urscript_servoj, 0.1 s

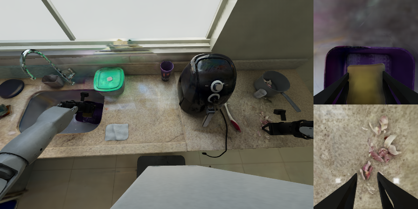R joints -9 -99 63 102 -95 -20 -4, 318 -612 33, 26 0 -96, 0 -100 0, 41. L joints 7 59 -35 -73 54 34 9, 517 546 -90, 40 -6 -91, -18 -98 -1, 58. Torso joints -146. Base. Head 0 65. Camera 164 61 736, 41 -2 -91, -1 -100 1
servoj([-0.1573, -1.7287, 1.1004, 1.7811, -1.6603, -0.3505, -0.0711]) # right
rq_move(140) # right
servoj([0.1252, 1.0339, -0.6066, -1.2658, 0.9448, 0.5965, 0.1517]) # left
rq_move(89) # left
set_torso([-0.146])
set_base([0.000, 0.000, 0.0000])
set_head([0.0000, 1.1375])

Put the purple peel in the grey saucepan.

servoj([-0.1570, -1.7207, 1.1000, 1.7741, -1.6570, -0.3506, -0.0715]) # right
rq_move(136) # right
servoj([0.1252, 1.0243, -0.6133, -1.2520, 0.9396, 0.5887, 0.1520]) # left
rq_move(202) # left
set_base([0.000, 0.000, 0.0001])
set_head([0.0000, 1.1387])
